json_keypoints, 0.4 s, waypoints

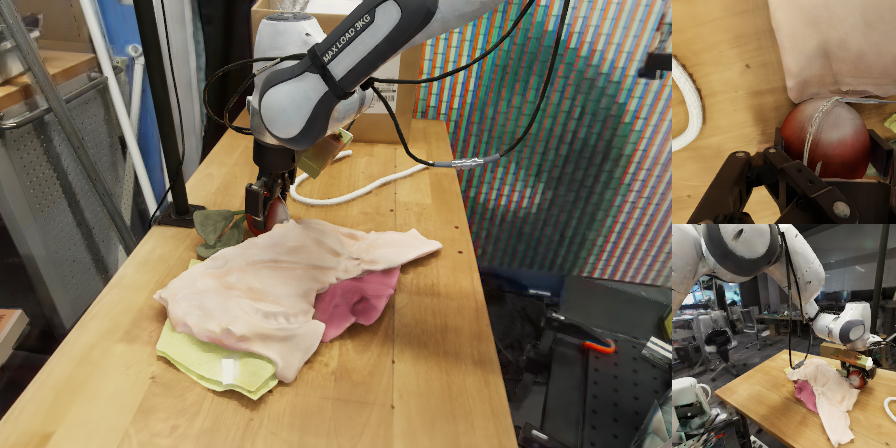R 713 -37 38, 14 1 -99, -10 99 0, 68. Camera 296 519 496, 37 -74 -56, -88 -47 4
{"arm": {"points": [696.9, -38.8, 156.7, 717.7, -81.4, 37.9, 708.6, 6.4, 37.6]}}

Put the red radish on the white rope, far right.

{"arm": {"points": [695.0, -38.8, 256.9, 713.4, -61.4, 138.0, 708.3, -13.0, 138.0]}}
